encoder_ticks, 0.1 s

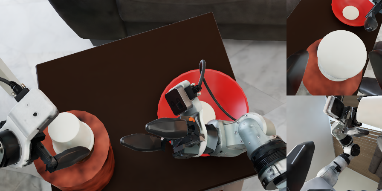R joints -28 -14 7 30 76 69 66, 258 7 937, 13 84 53, 19 50 -85, 78. L joints -50 69 -23 -15 -44 61 -55, 298 115 937, 29 -64 -71, -91 -42 2, 78. Camera 4 1 1607, 43 -2 -90, -27 -96 -10
1730,1892,2125,2388,2917,2833,2800,78,1474,2829,1786,1881,1548,2737,1423,78

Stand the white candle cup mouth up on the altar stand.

1730,1892,2125,2388,2917,2833,2800,78,1470,2826,1778,1877,1550,2739,1425,37
